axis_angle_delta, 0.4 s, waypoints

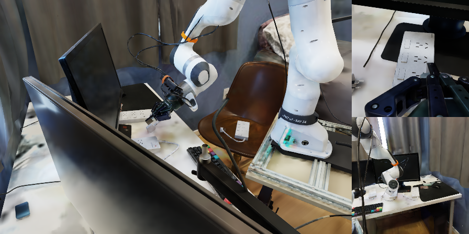R 494 313 118, 43 75 -50, 86 -50 0, 0. Camera -25 877 588, 48 -71 -51, -83 -56 0

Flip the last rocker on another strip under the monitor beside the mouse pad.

position: 2.3 9.4 -3.8; rotation: -0.63 0.22 -0.75 1.4
